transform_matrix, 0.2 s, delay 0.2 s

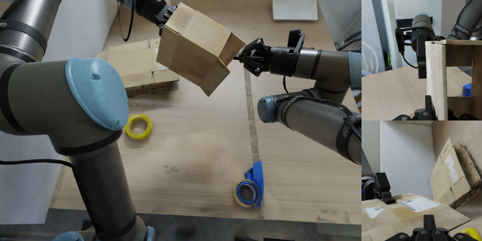R 577 -93 300, 38 88 -27, -10 -25 -96, 0. L 621 41 346, -37 -87 -31, -92 39 0, 4. Camera 105 7 788, 44 9 -89, 9 -99 -5
right matrix: 0.920 -0.104 0.379 0.577 -0.393 -0.252 0.884 -0.093 0.003 -0.962 -0.272 0.300; gripper: 0.000
left matrix: -0.123 -0.921 -0.370 0.621 -0.289 0.390 -0.874 0.041 0.949 -0.001 -0.314 0.346; gripper: 0.004

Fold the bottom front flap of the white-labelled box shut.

right matrix: 0.920 -0.104 0.378 0.548 -0.392 -0.252 0.885 -0.055 0.003 -0.962 -0.272 0.309
left matrix: -0.124 -0.921 -0.370 0.621 -0.289 0.390 -0.874 0.041 0.949 -0.001 -0.314 0.346; gripper: 0.000
